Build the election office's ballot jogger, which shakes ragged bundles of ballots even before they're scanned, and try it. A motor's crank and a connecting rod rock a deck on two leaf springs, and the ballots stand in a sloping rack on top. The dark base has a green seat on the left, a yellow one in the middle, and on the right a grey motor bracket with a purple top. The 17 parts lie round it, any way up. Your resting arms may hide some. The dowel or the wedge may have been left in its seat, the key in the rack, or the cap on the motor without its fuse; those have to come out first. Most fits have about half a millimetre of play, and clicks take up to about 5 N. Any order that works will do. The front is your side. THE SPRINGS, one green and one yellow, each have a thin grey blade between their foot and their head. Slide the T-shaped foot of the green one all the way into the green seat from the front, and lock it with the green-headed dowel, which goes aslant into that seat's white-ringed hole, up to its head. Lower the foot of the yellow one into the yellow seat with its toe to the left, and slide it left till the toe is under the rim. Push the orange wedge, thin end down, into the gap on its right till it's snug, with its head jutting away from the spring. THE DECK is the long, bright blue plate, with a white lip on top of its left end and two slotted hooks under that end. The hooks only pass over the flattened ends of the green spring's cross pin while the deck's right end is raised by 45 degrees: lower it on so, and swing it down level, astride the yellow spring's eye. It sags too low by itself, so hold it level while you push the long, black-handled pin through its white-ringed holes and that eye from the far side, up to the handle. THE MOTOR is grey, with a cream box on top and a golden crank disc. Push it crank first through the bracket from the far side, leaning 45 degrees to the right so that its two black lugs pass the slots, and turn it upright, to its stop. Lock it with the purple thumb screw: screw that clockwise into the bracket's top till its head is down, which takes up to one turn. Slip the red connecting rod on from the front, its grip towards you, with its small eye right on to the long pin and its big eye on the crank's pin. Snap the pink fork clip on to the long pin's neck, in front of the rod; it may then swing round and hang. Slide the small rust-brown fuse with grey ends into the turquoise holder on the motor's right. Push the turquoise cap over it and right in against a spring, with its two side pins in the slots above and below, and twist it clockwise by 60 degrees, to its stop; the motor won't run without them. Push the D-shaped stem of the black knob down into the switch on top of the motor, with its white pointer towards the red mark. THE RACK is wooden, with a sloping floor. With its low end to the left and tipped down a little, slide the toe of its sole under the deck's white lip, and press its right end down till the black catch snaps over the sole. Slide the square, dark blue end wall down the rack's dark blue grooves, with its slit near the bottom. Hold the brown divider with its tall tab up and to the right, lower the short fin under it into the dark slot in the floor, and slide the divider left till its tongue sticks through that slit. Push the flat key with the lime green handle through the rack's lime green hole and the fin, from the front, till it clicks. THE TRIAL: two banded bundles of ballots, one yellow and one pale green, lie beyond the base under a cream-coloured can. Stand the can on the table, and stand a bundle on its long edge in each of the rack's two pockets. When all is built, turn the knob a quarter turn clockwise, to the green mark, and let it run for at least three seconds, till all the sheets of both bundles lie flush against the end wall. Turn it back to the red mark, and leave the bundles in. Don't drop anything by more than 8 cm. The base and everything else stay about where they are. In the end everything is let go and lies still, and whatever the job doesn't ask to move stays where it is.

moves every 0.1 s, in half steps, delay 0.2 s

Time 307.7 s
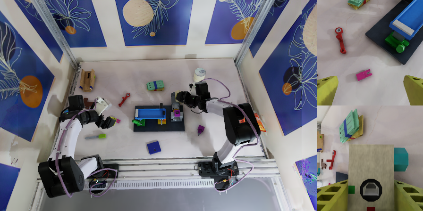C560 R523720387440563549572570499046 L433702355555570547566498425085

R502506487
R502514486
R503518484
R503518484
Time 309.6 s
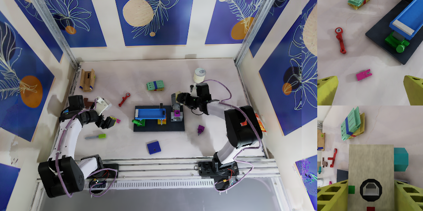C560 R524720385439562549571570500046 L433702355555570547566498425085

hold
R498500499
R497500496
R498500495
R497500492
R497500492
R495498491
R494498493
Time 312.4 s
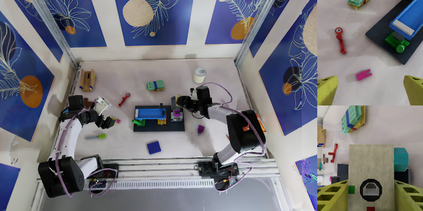C560 R523720379438562548571571500046 L433702355555570547566498425085

R499500497
R499500497
R499502497
hold
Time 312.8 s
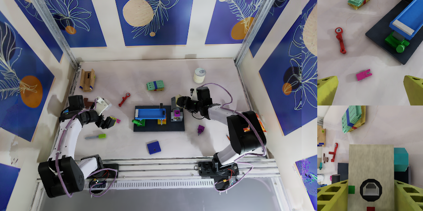C560 R523720378438562548571571500046 L433702355555570547566498425085

hold
hold
hold
hold
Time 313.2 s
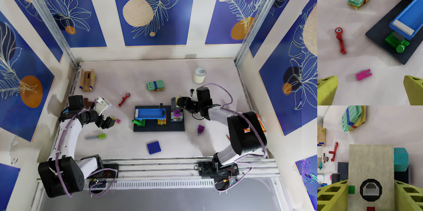C560 R523720378438562548571571500046 L433702355555570547566498425085

hold
hold
hold
hold
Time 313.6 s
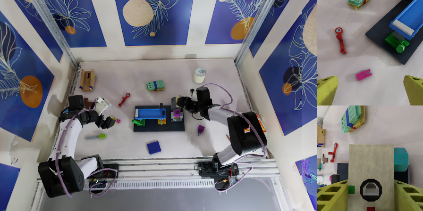C560 R524720378439562549571570500046 L433702355555570547566498425085

hold
R499502497
R498500495
R499502488
R500502482
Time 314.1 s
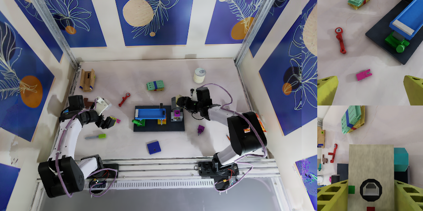C560 R524720378439562549571570500046 L433702355555570547566498425085

R500502476
R499504471
R499504469495498502490
R498504466493498501490
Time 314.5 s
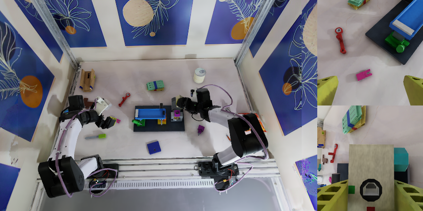C560 R524719377440561551572570500046 L433702355555570547566498425085

R498506466493496501490
R497508465491494500490
R496512467488494501490
R494514466486492502490
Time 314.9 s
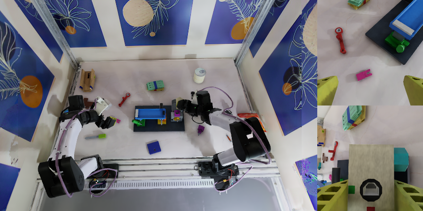C560 R524719373440561551572570500046 L433702355555570547566498425085

R494516466484492501490
R494518466484492501490
R496516471486492502490
R497514474488494501490
R501510480490496502490
R503504488493498501490
R503504488495498502490
R502502490
R502502490
R502502490
R502502490
R502502490
R502502492
R502502492
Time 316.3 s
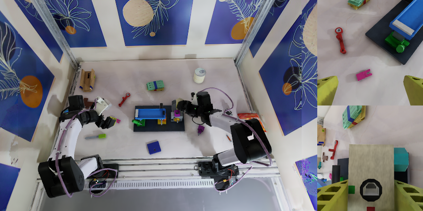C560 R524719372440561551572570500046 L433702355555570547566498425085

R503502493
R503502495
hold
hold
